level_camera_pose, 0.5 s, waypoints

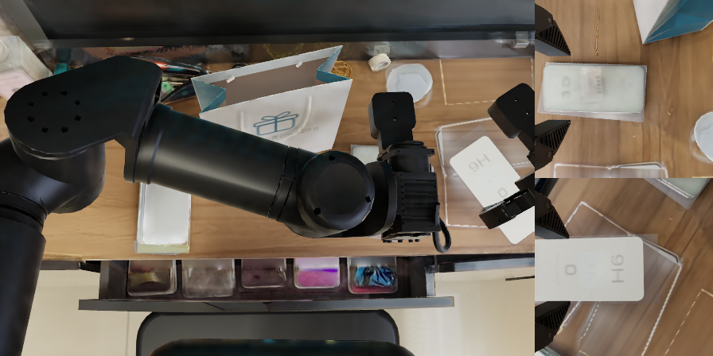R 358 829 149, 0 100 0, 83 0 56, 73. L 161 816 137, 1 100 3, 100 -1 2, 75. Camera 855, 0 98 22, 100 0 0
R590707287500600500583500556073 L540704284501600503600499502075

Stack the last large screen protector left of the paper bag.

R566704281499600505588499547067 L516701272502599511600498500076
